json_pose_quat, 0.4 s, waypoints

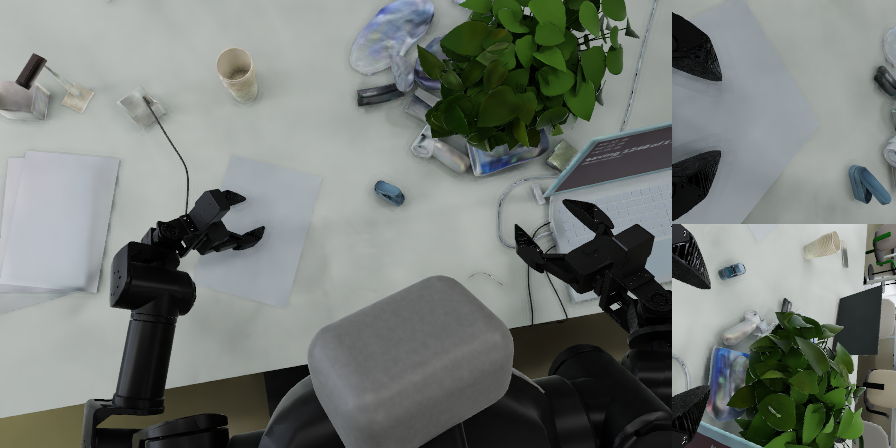R 272 -328 237, 79 24 -57, 28 -96 -1, 92. L 402 185 18, 27 -61 -74, -91 -41 0, 70. Camera 156 48 1130, 17 -3 -98, -18 -98 0
{"right": {"position": [0.272, -0.328, 0.237], "rotation": [0.069, -0.877, -0.125, -0.459], "gripper": 0.092}, "left": {"position": [0.402, 0.185, 0.018], "rotation": [0.194, 0.783, -0.508, 0.301], "gripper": 0.070}}

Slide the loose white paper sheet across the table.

{"left": {"position": [0.403, 0.184, 0.014], "rotation": [0.194, 0.783, -0.508, 0.302], "gripper": 0.060}}
